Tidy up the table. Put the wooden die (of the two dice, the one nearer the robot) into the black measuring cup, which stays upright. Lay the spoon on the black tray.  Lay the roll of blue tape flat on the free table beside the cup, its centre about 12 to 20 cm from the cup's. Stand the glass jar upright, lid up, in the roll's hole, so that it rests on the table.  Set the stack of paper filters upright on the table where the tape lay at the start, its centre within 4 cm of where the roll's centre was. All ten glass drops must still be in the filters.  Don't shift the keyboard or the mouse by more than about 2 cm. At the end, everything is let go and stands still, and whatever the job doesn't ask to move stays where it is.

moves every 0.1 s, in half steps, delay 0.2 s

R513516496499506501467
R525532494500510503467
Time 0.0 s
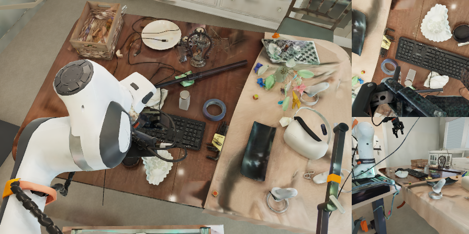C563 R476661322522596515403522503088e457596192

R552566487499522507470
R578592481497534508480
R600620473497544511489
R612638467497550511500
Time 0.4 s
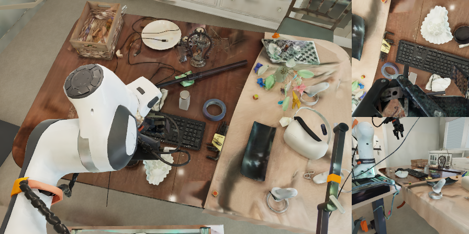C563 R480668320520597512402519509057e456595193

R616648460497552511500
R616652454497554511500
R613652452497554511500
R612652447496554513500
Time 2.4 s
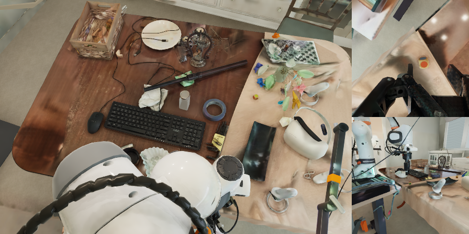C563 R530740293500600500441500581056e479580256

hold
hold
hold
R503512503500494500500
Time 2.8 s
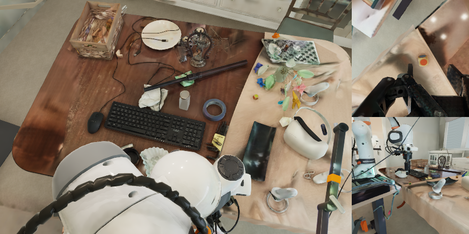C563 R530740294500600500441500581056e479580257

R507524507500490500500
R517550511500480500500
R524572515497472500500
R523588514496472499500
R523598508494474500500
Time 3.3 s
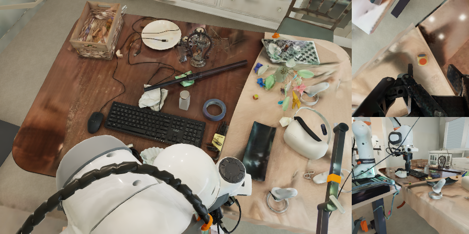C563 R531743295500600503435498576056e482583263

R517590500496484501500
R511576497497492503500
R507556499
R504538501
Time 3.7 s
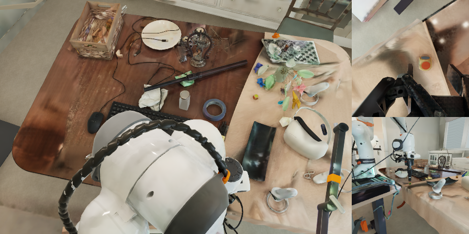C563 R533755296500600500427500569056e490589274

R503522506
R503510506
R503504506
R503500506
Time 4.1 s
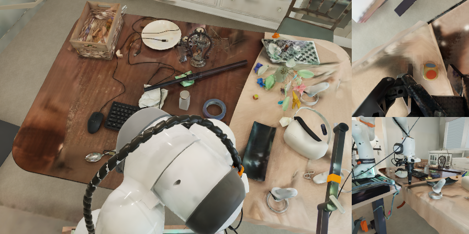C563 R533759295499600499427500568056e496593278

R503500503
hold
hold
hold
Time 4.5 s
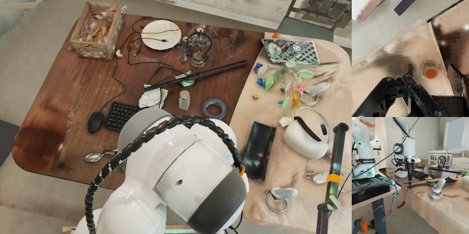C563 R533759296500600500427500568056e497593277

hold
hold
hold
hold
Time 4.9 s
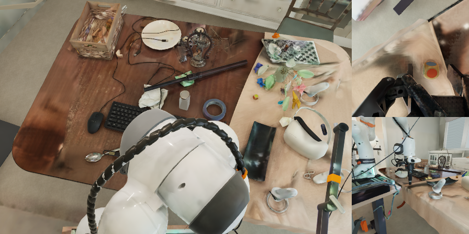C563 R534759296500600500427500569056e498593277

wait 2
R500500500500500500460
R500500500500500500460
R500500500500500500460
R500500500500500500460
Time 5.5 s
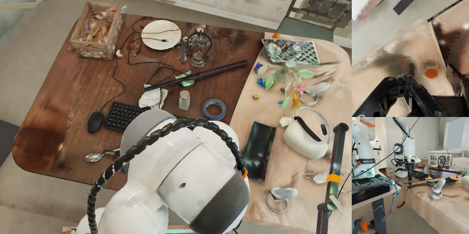C563 R534759296499600500427500569043e498593277

R500500500500500500466
R500500500500500500475
R500500500500500500480
R500500500500500500480
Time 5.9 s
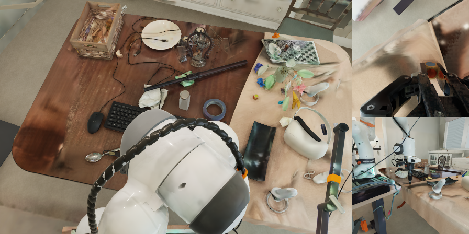C563 R534759296499600500427500569020e497593277

R500500500500500500480
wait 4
R500480500
R500460500
R489420509500496500490
R470382518500490500490
R422368547501478501490
R373370568504468504490
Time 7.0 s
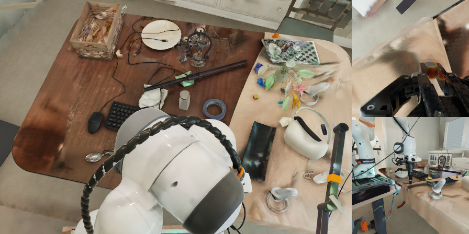C563 R537755296502600498425502566020e491590274

R328402583504456507490
R309434584503450508490
R307462578501446507490
R308480574499442504490
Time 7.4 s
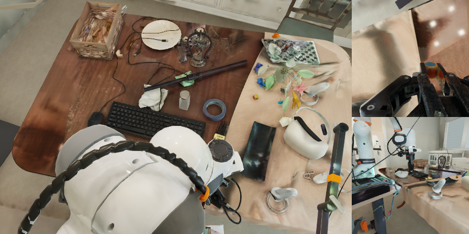C563 R521740309502600500412502548020e477582264

R308490566497440503490
R311492557496440501490
R311492549496440501490
R312492542497440500490
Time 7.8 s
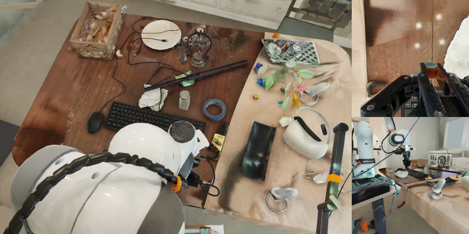C563 R493738323500600502402500518020e470580261

R316492537497442500490
R322492535497444500490
R343494527496452499490
R361498520493458499490
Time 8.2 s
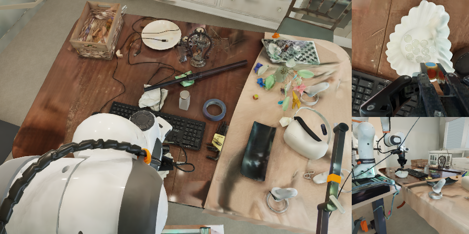C563 R466738330500600503401500485020e464580263

R395502515493470499490
R421504509493478499490
R455504503493488499490
R477504497493494499490
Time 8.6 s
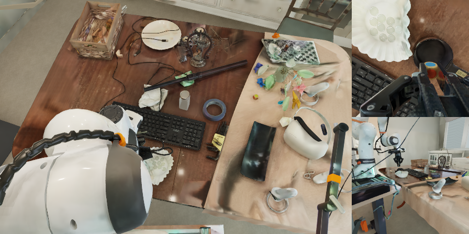C563 R447737334499600503406500466020e460580265

R490502493494498497490
R496500490494500497490
R496500490494500497490
R496500490494500497490
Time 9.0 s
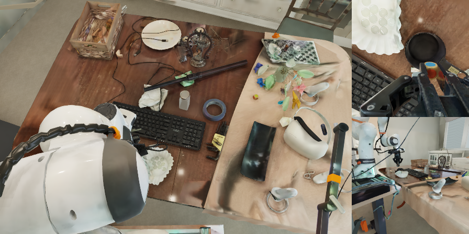C563 R445737335499600503407500463020e459581266

R497498492
R499498496
hold
hold
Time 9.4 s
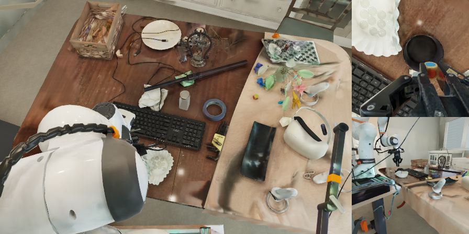C563 R444738334500600500407500463020e459581266

R504498499
hold
hold
hold
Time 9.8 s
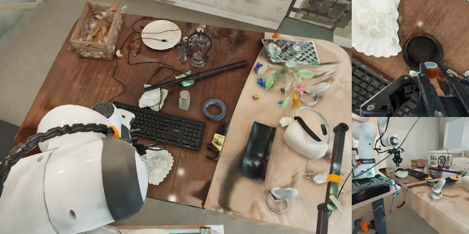C563 R444738334500600500407500463020e459581266

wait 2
R501518499
R504536499
R507570499
R506600500
R504612501
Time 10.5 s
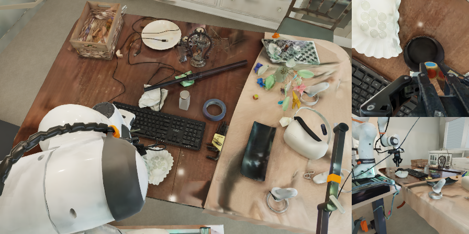C563 R445739333501600500407501463020e458582270

R500610503
R497590508
R496568513
R494544514
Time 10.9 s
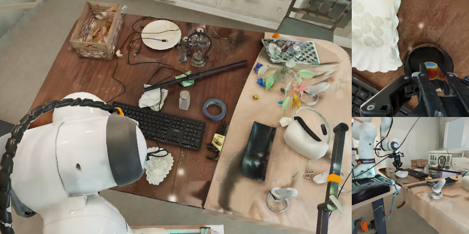C563 R446752332501600499407500463020e456587281

R496526513
R496516513
R496510510
R497510508
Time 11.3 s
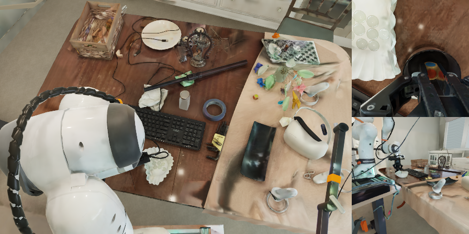C563 R446757332501600498407500463020e455591287

R497510508
R497510506
R499510504
R499506501
